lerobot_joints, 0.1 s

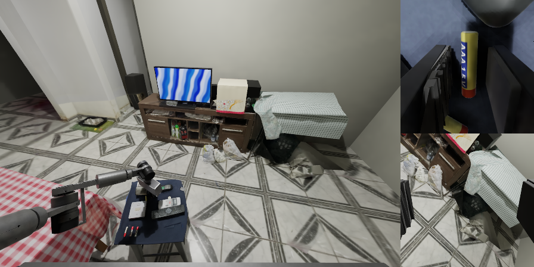R joints 156 12 -52 -108 107 128 8, 350 -514 763, 88 1 -47, 31 -77 57, 72. L joints 43 84 -36 -44 -48 64 -18, 560 306 6, 7 5 -100, -50 -87 -7, 23. Base. Camera 80 1 822, 81 1 -58, 0 -100 -1
{"right_j1.pos": 156.4, "right_j2.pos": 11.7, "right_j3.pos": -52.3, "right_j4.pos": -107.6, "right_j5.pos": 107.4, "right_j6.pos": 127.6, "right_j7.pos": 7.6, "right_grip.pos": 100, "left_j1.pos": 42.6, "left_j2.pos": 84.3, "left_j3.pos": -35.8, "left_j4.pos": -44.2, "left_j5.pos": -47.5, "left_j6.pos": 63.9, "left_j7.pos": -18.2, "left_grip.pos": 32, "forward.pos": 0.0, "left.pos": 0.0, "turn_left.pos": 0.0}

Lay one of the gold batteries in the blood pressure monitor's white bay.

{"right_j1.pos": 156.4, "right_j2.pos": 11.7, "right_j3.pos": -52.3, "right_j4.pos": -107.6, "right_j5.pos": 107.4, "right_j6.pos": 127.6, "right_j7.pos": 7.6, "right_grip.pos": 100, "left_j1.pos": 42.5, "left_j2.pos": 84.5, "left_j3.pos": -35.8, "left_j4.pos": -43.6, "left_j5.pos": -47.7, "left_j6.pos": 63.8, "left_j7.pos": -18.0, "left_grip.pos": 32, "forward.pos": 0.0, "left.pos": 0.0, "turn_left.pos": 0.0}
